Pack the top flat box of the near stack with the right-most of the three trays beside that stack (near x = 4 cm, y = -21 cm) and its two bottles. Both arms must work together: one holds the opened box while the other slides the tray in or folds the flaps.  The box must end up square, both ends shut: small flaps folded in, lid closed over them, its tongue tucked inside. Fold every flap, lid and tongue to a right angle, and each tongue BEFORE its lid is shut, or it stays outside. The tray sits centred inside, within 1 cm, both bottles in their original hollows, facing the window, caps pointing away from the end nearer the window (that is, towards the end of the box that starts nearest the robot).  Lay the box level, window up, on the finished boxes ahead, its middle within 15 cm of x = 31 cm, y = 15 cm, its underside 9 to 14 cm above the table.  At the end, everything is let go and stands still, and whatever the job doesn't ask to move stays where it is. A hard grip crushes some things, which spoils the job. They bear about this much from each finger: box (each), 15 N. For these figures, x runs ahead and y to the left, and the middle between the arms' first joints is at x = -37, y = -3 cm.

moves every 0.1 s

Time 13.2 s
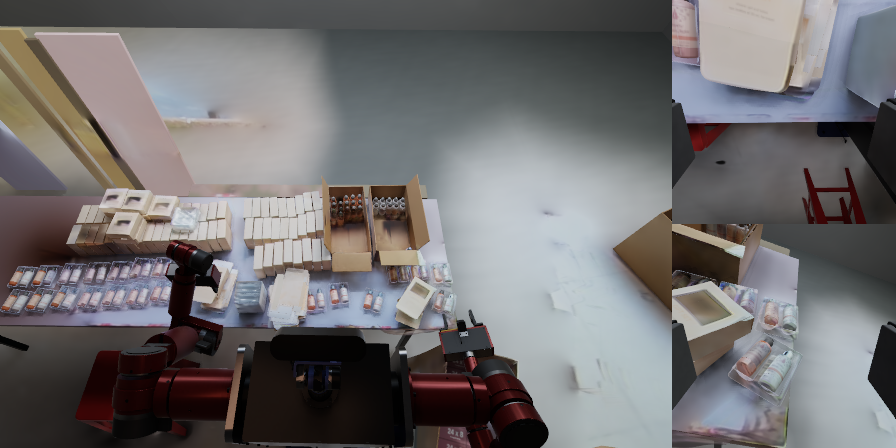C557 R606801355503536593595471508077e602771221 L386801377499600499600501498077e384780332

R479503500497498511500 L524502512508505500472
R458505499494497522500 L549504524516511499472
R451504499493496525500 L558505526517513499487
R451504500493496525500e528507514 L557505525517512499500
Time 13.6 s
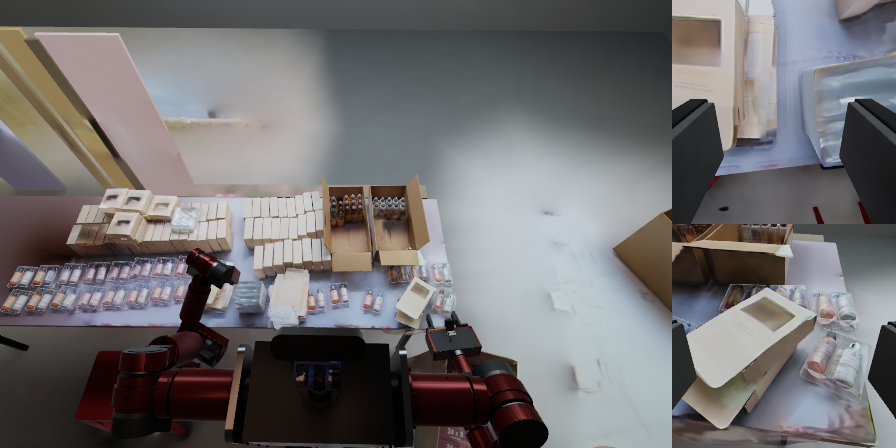C557 R592803355490542590599498512077e607772223 L402802385501598518599502486052e389783330

R451504500493495525500e525509517 L557505524518513499500
R451504500493495524500 L556506523518513500500
R452503500493496525500 L551507518518514502500e511513483
R452504500494496525500 L546507513518514503500e507513481
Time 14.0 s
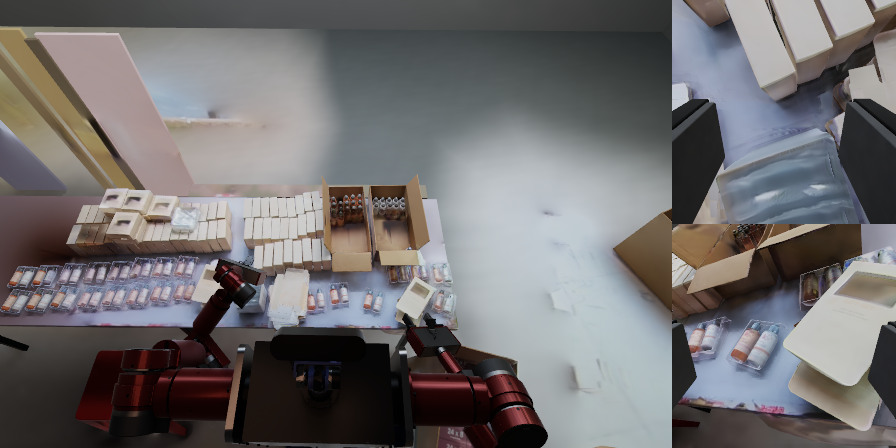C557 R569805355465542584589542516077e613777231 L428804397508587548594510467051e393788323

R452505500493496525500 L540508507517514504500
R452504500493496525500e502513518 L534509503517514506500
R452503501493496525500 L526510497517514509500
R453505500493496525500 L520511492516514510500
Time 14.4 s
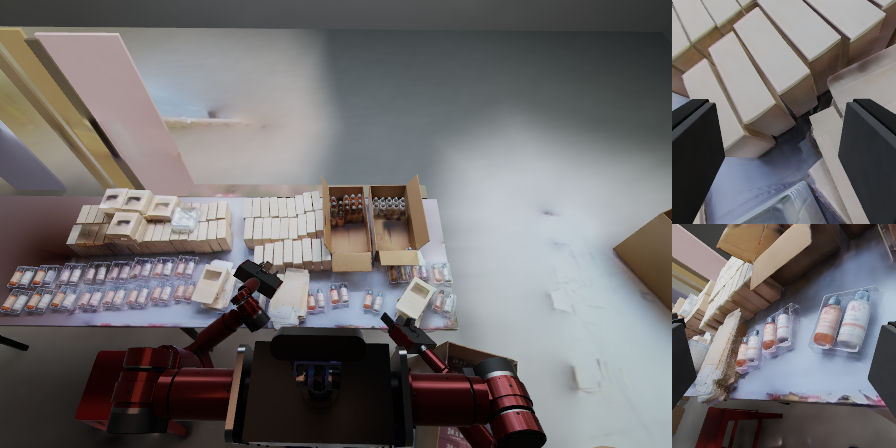C557 R548807355445533577565575514077e613782238 L441806398513572568583529453051e389793314

R453504500493496525500 L514511487517514511500e489514464
R452505500493496525500 L510511483518514513500e489514457
R452504501493496524500 L510514479517513514500
R453505502493496523500 L509513479517513514500
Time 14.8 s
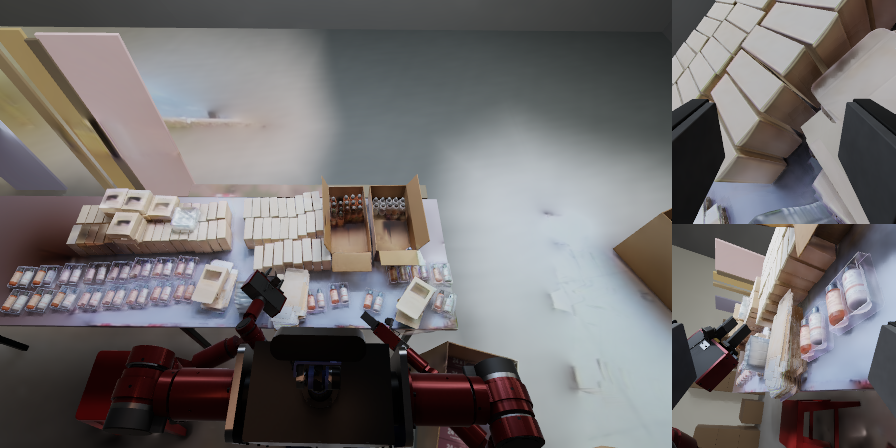C557 R530809355433519571536593509078e611787245 L446808393516555582568554450051e383797301

R454504505494496520500 L505513475517513516500e483505460
R455504507495495517500 L502513472516511518500e488504455
R457502510496495513500 L499514465513507519500
R460503512497495508500 L497512462512505521500
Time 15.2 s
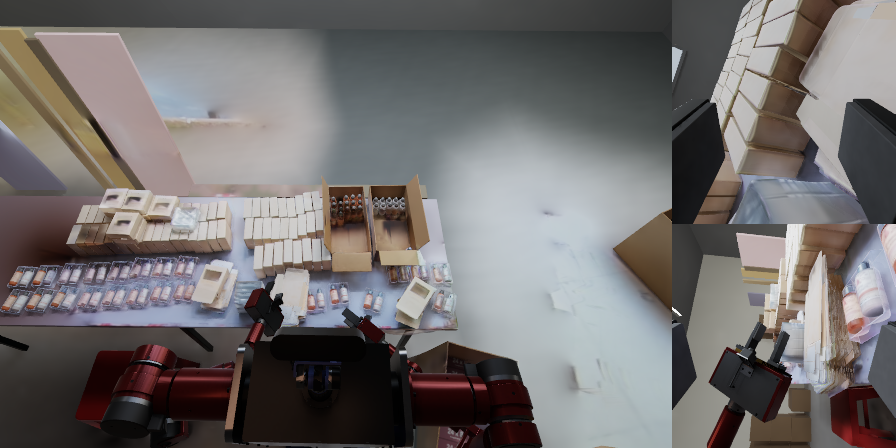C557 R511811357425506566510599502078e605793258 L447812382517537591543580459051e376798286

R463501515498494504500 L494511457511503522500e498499458
R465501517499493501500 L492510454511501524500e502498452
R467500520500493498500 L490512451510500524500
R467500522501493496500 L490511450510500524500
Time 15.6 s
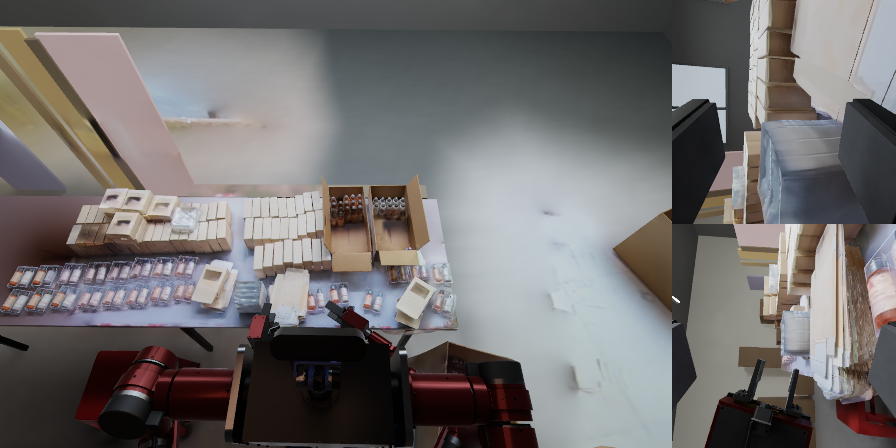C557 R494812365418507557509600500078e599796276 L442816361507523597506597477050e375797269

R467499523501494496500 L495508470505500514500e504495470
R467499523501493496500 L501504491500500503500e509496475
R466499523501493496500
R467500524501493495500
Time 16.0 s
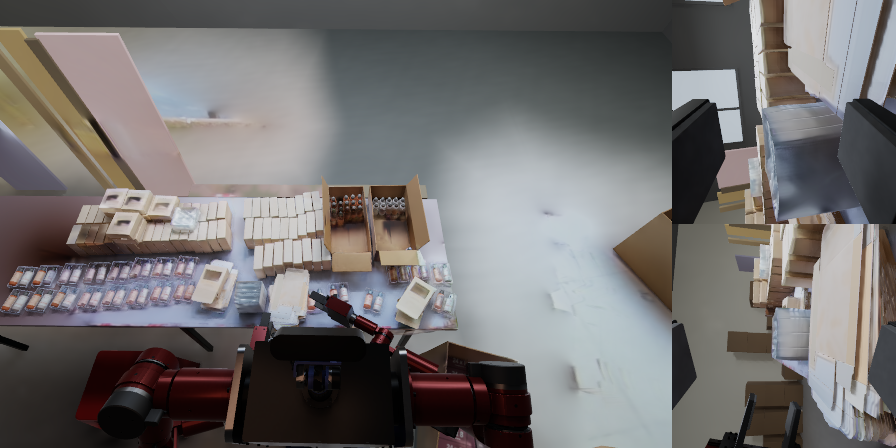C557 R480814374413513548515599502077e593794294 L442817357505521598499598479050e376795261

R481498514501496497500 Le504498489
R495497505 Le504498489
hold
hold
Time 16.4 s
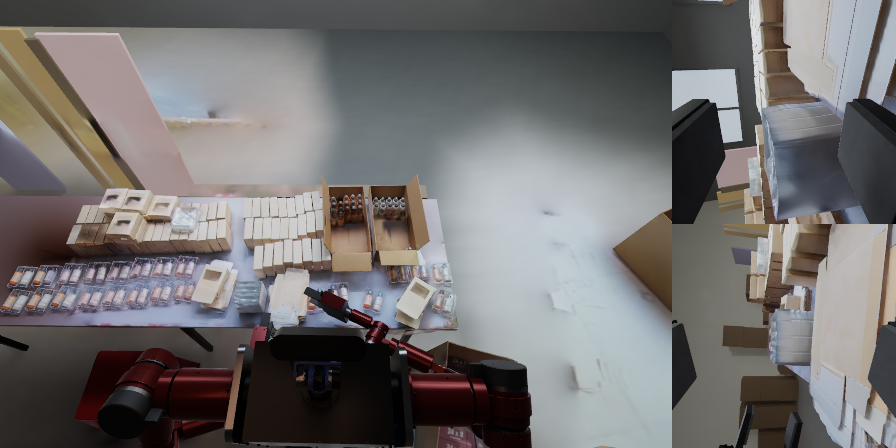C557 R477813377413514546517598503077e590793300 L442817356505521598499598479050e377795260

hold
hold
hold
hold
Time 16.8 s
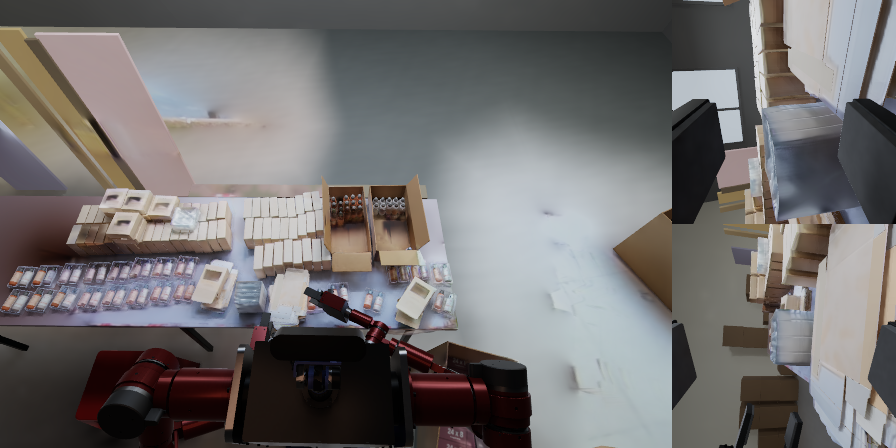C557 R477813377413514547517598503077e590793300 L442817357505521598499598479050e377795259

hold
hold
R497504500 L497499501500502500500
R494508500 L495498502
R492509500 L494498502500503500500e496495488
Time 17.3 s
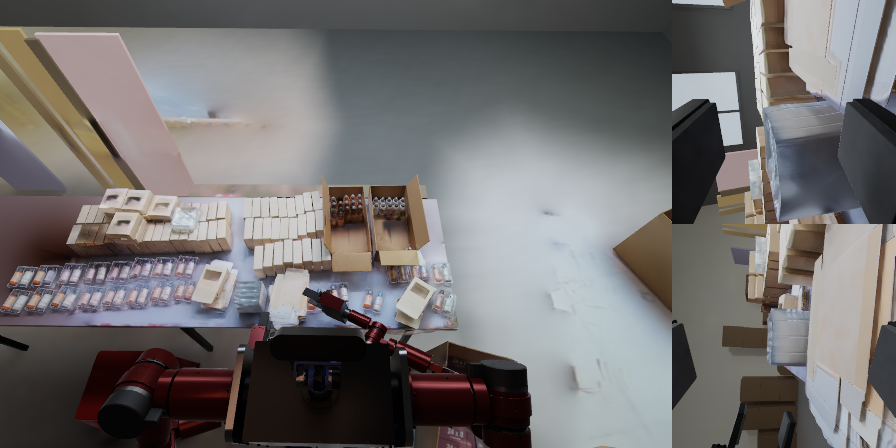C557 R476815377413514547517598503077e588792301 L441816357508521597498598479050e375794259

R492509500 L495498502500503500500e497494485
R488505500 L493500501499502500500
R485501501 L494499502500503500500
R487499500 L494498502
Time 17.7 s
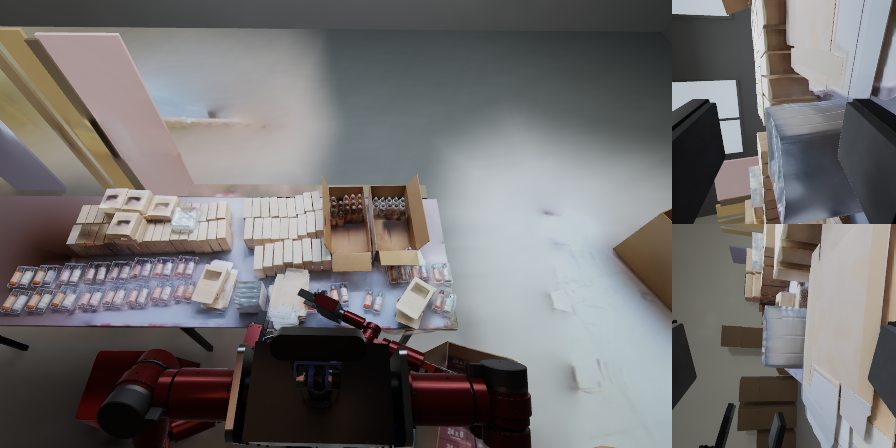C557 R471817377413514547517598503077e584792301 L438816358512521597498598479050e372792256

R490499499 L494498502500503500500e495495492
R492500499 L495498502500503500500e495495491
R493499499 L493499502499502501500
R496499499 L497500501
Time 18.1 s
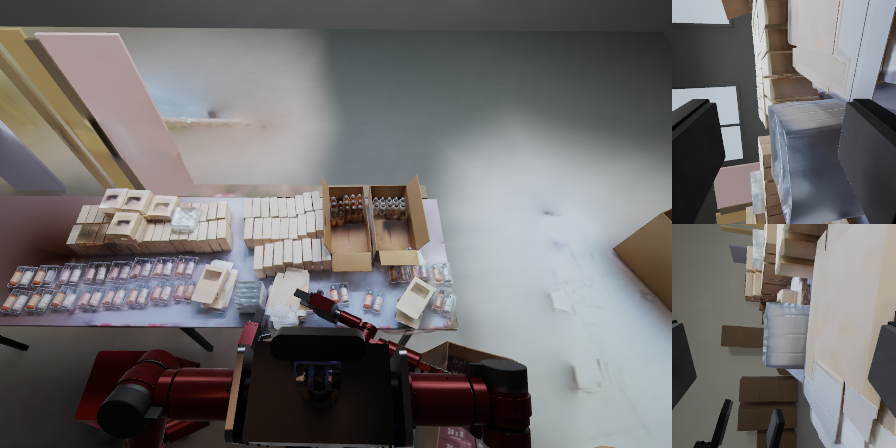C557 R468817377413514547517598503077e581791301 L437815359516522596497598478050e369791255

hold
hold
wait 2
R510497497 L500512503505497499500
R520493494 L500525507510494498500
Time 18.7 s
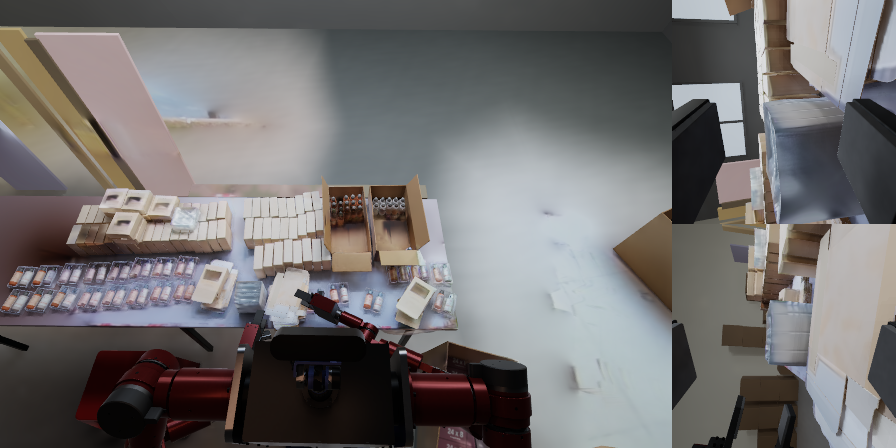C557 R469816376412514546517598503077e582792301 L436817359514519597498598481050e370791256

R529494490500503502460 L501522514509495499500
R534495485500506504460 L502514518506497500500
R536497481499507504460 L502507522503499500500
R537498480498507504479 L502503525
